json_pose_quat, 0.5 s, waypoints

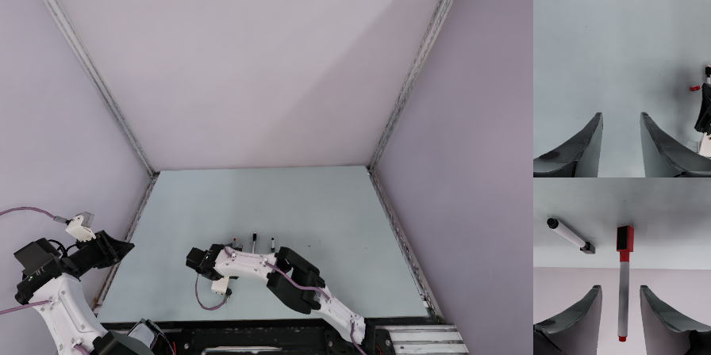R 292 87 63, 55 -14 -82, 20 98 -4, 36. L 229 398 231, 86 -20 -48, -1 -93 37, 33. Camera -86 -54 864, 68 2 -74, -1 -100 -3
{"right": {"position": [0.292, 0.087, 0.063], "rotation": [0.293, 0.093, 0.950, -0.047], "gripper": 0.036}, "left": {"position": [0.229, 0.398, 0.231], "rotation": [0.166, 0.855, 0.087, 0.484], "gripper": 0.033}}

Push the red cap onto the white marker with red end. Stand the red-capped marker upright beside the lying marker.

{"right": {"position": [0.264, 0.092, 0.126], "rotation": [0.291, 0.117, 0.949, -0.032]}, "left": {"rotation": [0.167, 0.855, 0.088, 0.483], "gripper": 0.034}}
